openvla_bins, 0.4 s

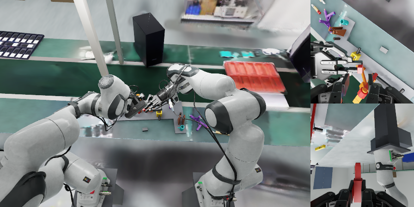R -59 40 1065, -78 62 5, 54 71 -44, 16. L -89 20 992, 30 31 90, -79 61 5, 38. Camera 1185, 2 -53 -85

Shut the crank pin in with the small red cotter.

128 128 128 128 128 128 0 134 134 145 126 127 129 109
